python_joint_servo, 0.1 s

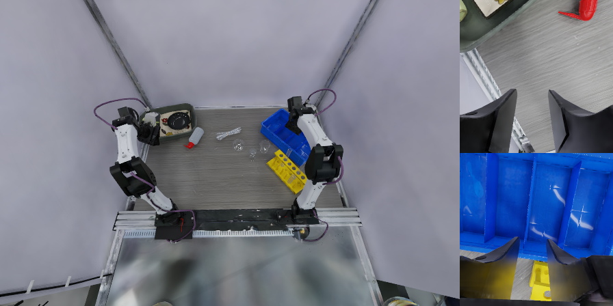R joints 3 106 93 -50 26 42, 431 -333 161, 43 -41 -80, -70 -72 -1, 35. L joints 23 99 93 -61 21 42, 363 418 188, 46 -19 -87, -39 -92 -1, 40. Camera -165 6 966, 50 2 -87, -1 -100 -3
right.servo_j([0.055, 1.849, 1.626, -0.881, 0.452, 0.724])
right.gripper.move(0.035)
left.servo_j([0.403, 1.726, 1.615, -1.071, 0.363, 0.733])
left.gripper.move(0.040)

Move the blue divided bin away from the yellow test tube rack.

right.servo_j([0.076, 1.904, 1.711, -0.931, 0.556, 0.817])
